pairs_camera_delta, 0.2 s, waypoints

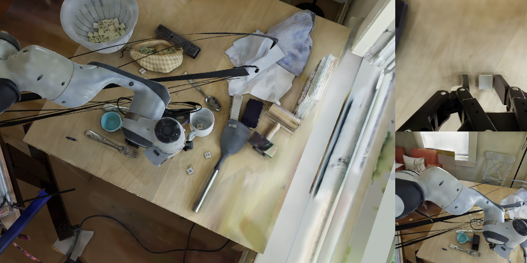R -84 60 1426, -2 19 98, 100 0 2, 40. Camera 1395, 1 -29 -96

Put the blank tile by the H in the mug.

position x=+0 y=-2 z=-1 rotation rx=+0.0 ry=+0.4 rz=-0.1 grip=-40
